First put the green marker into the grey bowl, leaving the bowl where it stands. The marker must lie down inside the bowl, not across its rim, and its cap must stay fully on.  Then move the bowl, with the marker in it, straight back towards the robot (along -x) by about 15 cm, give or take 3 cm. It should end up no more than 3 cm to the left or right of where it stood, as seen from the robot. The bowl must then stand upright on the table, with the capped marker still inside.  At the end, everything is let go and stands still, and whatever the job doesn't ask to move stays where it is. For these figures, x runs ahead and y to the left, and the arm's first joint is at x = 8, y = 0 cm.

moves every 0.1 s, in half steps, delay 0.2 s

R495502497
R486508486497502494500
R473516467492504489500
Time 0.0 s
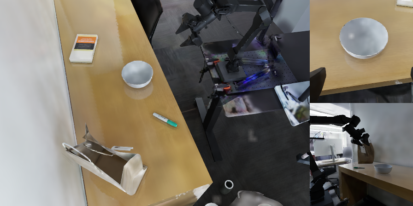C557 R532697468425565486482500598086

R461524449490508485500
R450534432489512481500
R446548414489514477500
R446560398491516477500
R450572384493516477500
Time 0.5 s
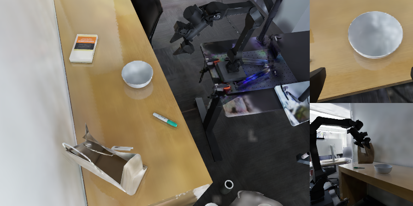C557 R522705454434574487490509599086

R460586372495518478500
R472596367497520480500
R485604363500520482500
R498608369502518486500
R512608377503518490500
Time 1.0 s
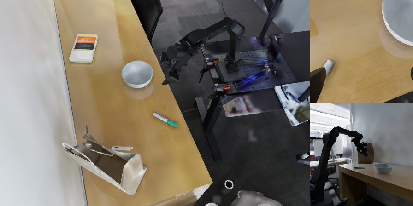C557 R512727423447585495509512599086

R521602388503516494500
R528594405505514495500
R528578424504510497500
R523558446502508500500
R514534470
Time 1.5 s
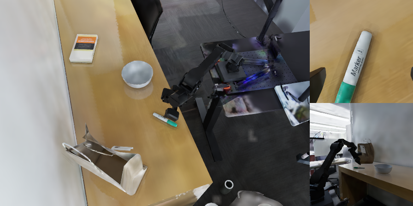C557 R518753397452588505522506597086

R507512489
hold
hold
hold
hold
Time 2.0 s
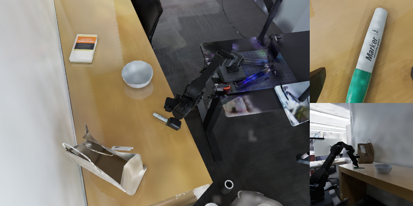C557 R520757393452587506524507597086

R496504501502500500461
R492512501502500500461
R490514501500500500476
R490514501
R492512501500500500509
R496512499
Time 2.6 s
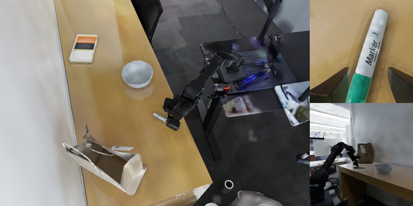C557 R518759393451587507525506597050

R496510501
R496510501
R494508499
R494508501
R494508501
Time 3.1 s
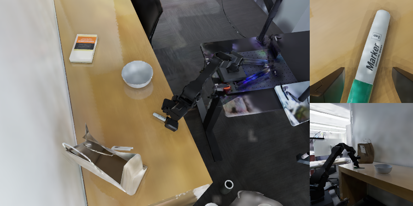C557 R517761394451587507524506597047

R496510501
R496510501
R496510501
R496508501
R494508501
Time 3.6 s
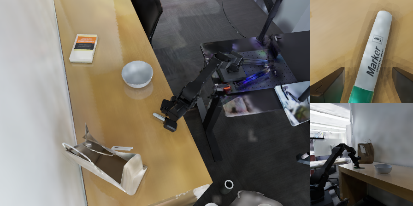C557 R516763394451587507524506597047

R496506501
R498504498
hold
hold
hold
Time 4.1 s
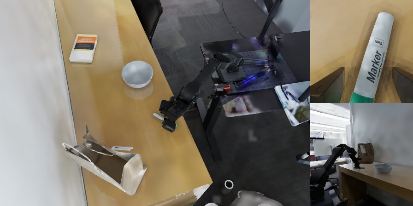C557 R514764394451587507525506597047

hold
R502502500502500498460
R502502500502500498460
R502500500500500500467
R498500500500500500483
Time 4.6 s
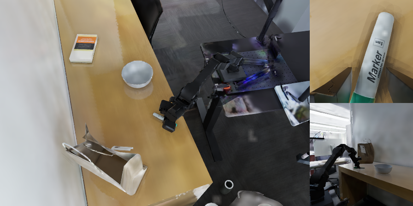C557 R515764394452588507524505597017

R500500500500500500484
R500498500500500500484
R501482510
R498460518
R487440536500496500490
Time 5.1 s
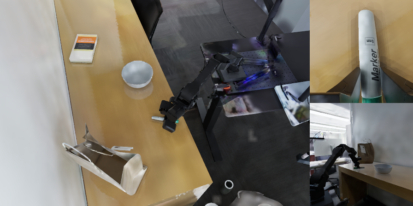C557 R515764394452588507524505597016

R478432547500492502490
R469434557502488502490
R466440559502488502490
R463442557502486502490
R464442559504486501490
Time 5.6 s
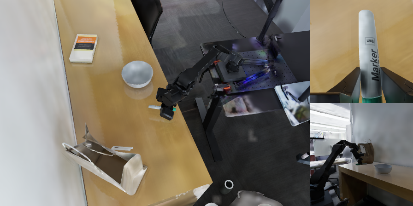C557 R509749406452587505517504598016

R479466535502492500490
R493486511
hold
hold
hold
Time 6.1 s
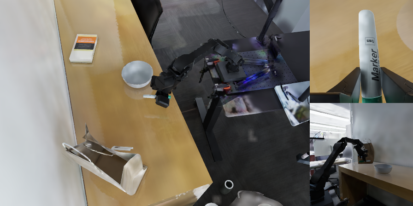C557 R504741413451587503511503599016

hold
R495500507
R481502523502496498490
R462502548502490498490
R447504570502484498490
R437506589504482497490
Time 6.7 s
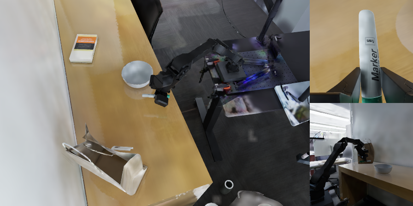C557 R501742418453588502509503600016

R435504602504480499490
R436500612504478501490
R441500613503478504490
R448498610503480506490
R461498596505482505490
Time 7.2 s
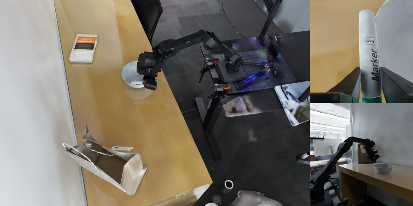C557 R485743444453588495492501600016

R474498574505486503490
R484500545503492504490
R494498515
hold
hold
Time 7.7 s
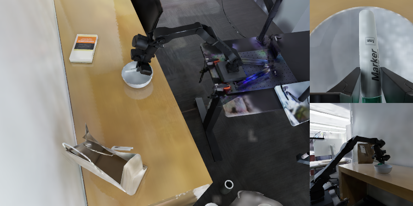C557 R478743459451587492482499598016

hold
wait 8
R498512500
R498522500
R498528500
R498524500
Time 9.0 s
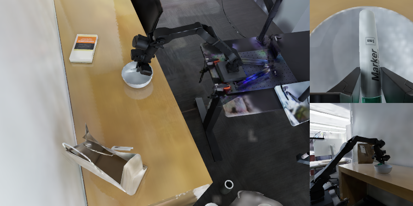C557 R478744459451587492482499598016

R498522500
R498520500
R498514500
R498512500
R498514500
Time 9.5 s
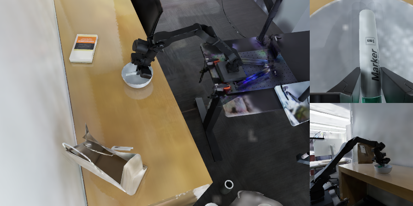C557 R478750459451587492482499598016

R498514500
R498514500
R498512500
R498510500
R498510500
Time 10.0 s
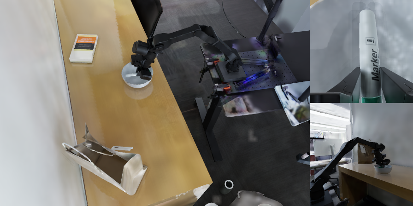C557 R478753459451587492482499598016

R500510500
R500510500
R500510500
R498508500
R498510500
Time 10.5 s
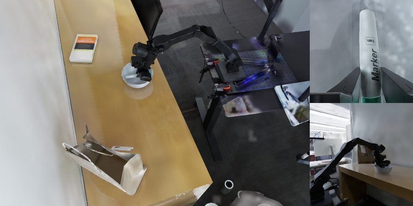C557 R478755459451587492482499598016

R498510500
R500510500
R500510500
R500506500
hold
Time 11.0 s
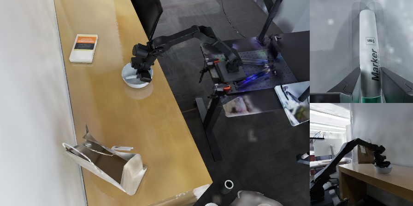C557 R478757459451587492482499598016

hold
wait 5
R498498498500500500520
R500502500500500498520
R498498500500500500519
R500500500
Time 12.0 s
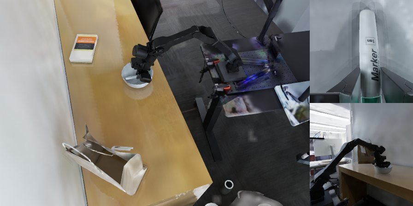C557 R477757459451587492482499598036

hold
hold
R507474493505492505500
R514452482512484511500
R526438450514480514500
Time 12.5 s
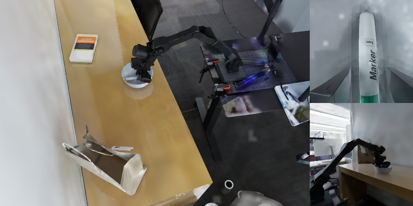C557 R478757459451587492481499598036

R532438425516480516500
R537440412516480516500
R536442410516480514500
R521464449509488509500
R508488483
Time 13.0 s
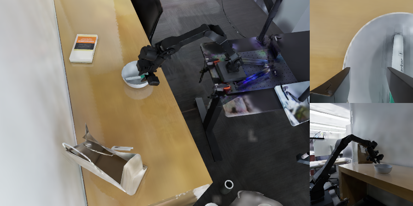C557 R485740440441580493464482592036

R499502504
hold
hold
hold
hold
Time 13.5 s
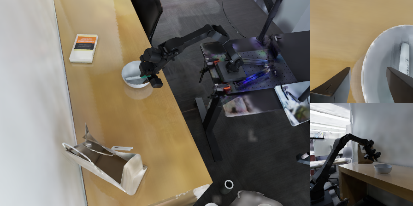C557 R486739438440580493463480591036

R498510502
R498522502
R498526502
R498522502
R496520503
R498518502
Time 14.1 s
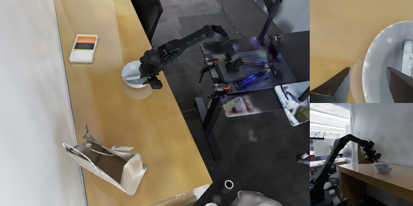C557 R486743439440580493463480591036

R498514502
R498512500
R498512498
R498512500
R498512500
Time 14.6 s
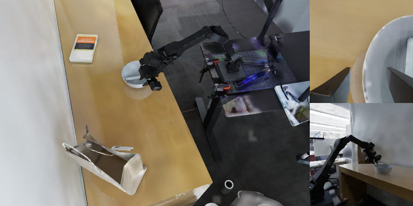C557 R485746439440579493463480591036

R500510498
R500510500
R500510500
R498508500
R498510500
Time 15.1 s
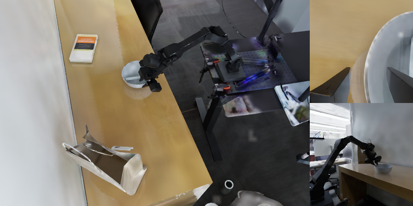C557 R485749439440580493463480591036

R500510498
R500510500
R500510500
R498510500
R498510500
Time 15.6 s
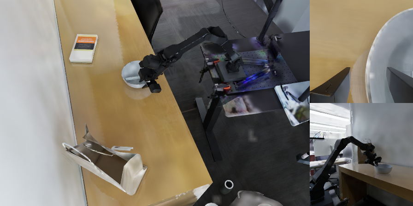C557 R485751439440580493463480591036

R500508500
hold
hold
hold
hold
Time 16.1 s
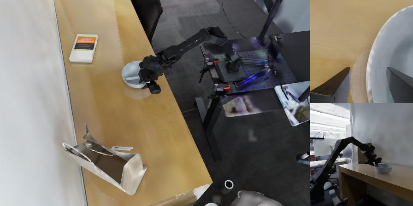C557 R485753440440580493463480591036

R500500500500500500464
R500500500500500500464
R500500500500500500479
hold
hold
hold
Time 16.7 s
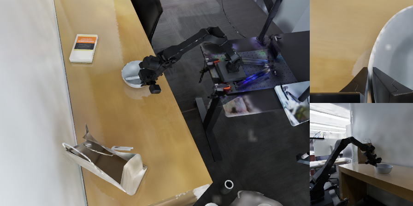C557 R485753439440580493463480591002

R512488500
R527478502
R539468505
R544464508
R527476506
R508490501
hold
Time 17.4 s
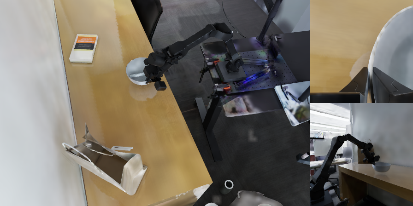C557 R492746440440580493462480590002

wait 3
R506500501
R522504501
R543506504
R561510506
R572514510
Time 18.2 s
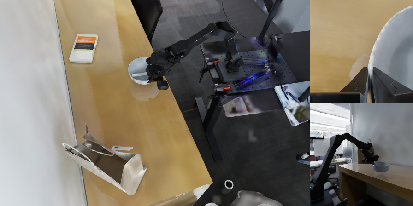C557 R497747441440580493462480590002

R574516512
R570516513
R558514512
R536510509
R515504504
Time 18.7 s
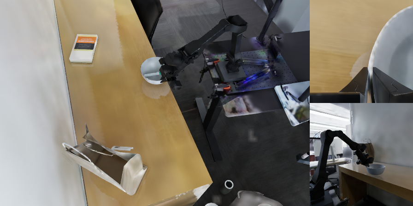C557 R514750443440580493462480590002

hold
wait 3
R500502500
R502506500
R502510502
R504510501
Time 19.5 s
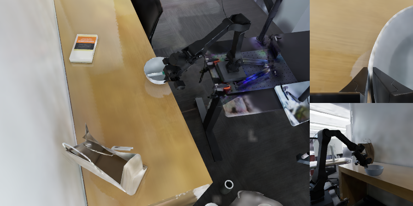C557 R516751444440579493463480590002

R502510500
R502510500
R502510502
R504508499
R502506500
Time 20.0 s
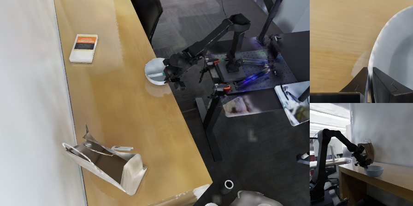C557 R516753444439579493463480591002

R502504500
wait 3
R500502502502500500538
R500500500500500500538
R500500500500500500530
R500500500500500500508
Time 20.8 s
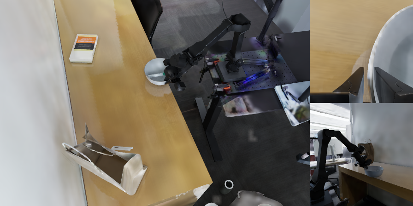C557 R516753444439579493463479591021

hold
hold
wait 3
R506482501
R512462502
R525440503
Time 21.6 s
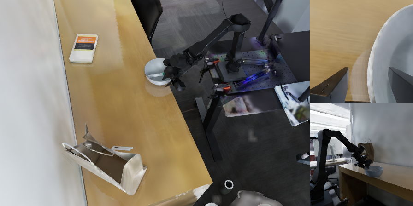C557 R517753445439579493463479590040

R533430504
R541428505
R545430506
R541440505
R535446505
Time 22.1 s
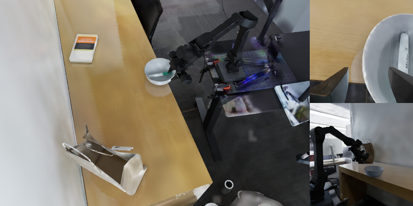C557 R524738445439579493463479590040

R519470504
R506488501
hold
hold
hold
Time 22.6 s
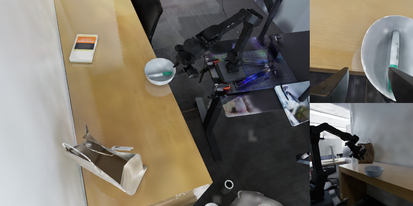C557 R530729446439579493463479590040

hold
hold
hold
hold
hold
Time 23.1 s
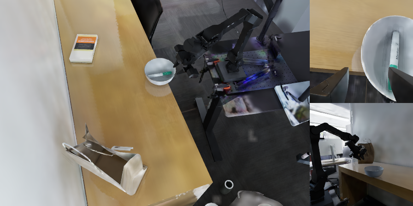C557 R530729446439579493463479590040

hold
hold
hold
hold
hold
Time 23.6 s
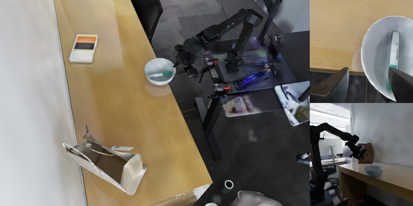C557 R530729446439579493463479590040

done
